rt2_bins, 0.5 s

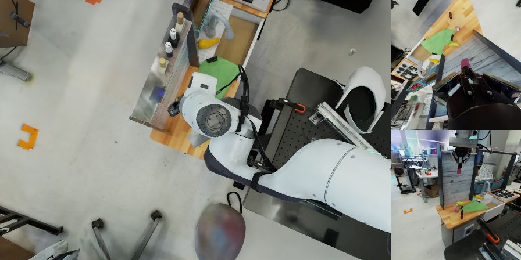R 679 46 379, 32 -16 -93, 55 84 4, 16. Camera 584 162 1259, 2 -5 -100, -91 -42 0

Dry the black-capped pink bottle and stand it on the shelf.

0 138 133 226 129 128 120 255
